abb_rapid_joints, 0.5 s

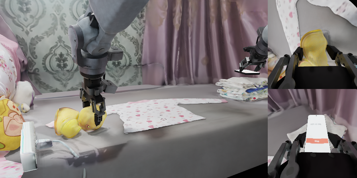R joints -60 67 -3 119 60 -24 86, 457 -239 133, 66 -41 -63, -53 -85 1, 70. L joints 79 -6 -17 -78 -6 -6 36, 391 615 33, 38 -4 -92, -90 -25 -36, 68. Camera -248 770 263, 88 -43 -20, -44 -90 -1
T_ROB_R: MoveAbsJ [-60.4,67.2,-3.2,118.8,59.5,-24.0,85.5], vmax, fine, tool0;
T_ROB_R: g_MoveTo 70.4;
T_ROB_L: MoveAbsJ [79.0,-6.4,-16.5,-78.4,-5.6,-6.5,36.0], vmax, fine, tool0;
T_ROB_L: g_MoveTo 67.5;

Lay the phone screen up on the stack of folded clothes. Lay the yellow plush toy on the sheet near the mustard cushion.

T_ROB_R: MoveAbsJ [-61.9,68.1,-2.5,117.2,56.7,-23.3,82.7], vmax, fine, tool0;
T_ROB_R: g_MoveTo 29.2;
T_ROB_L: g_MoveTo 27.4;
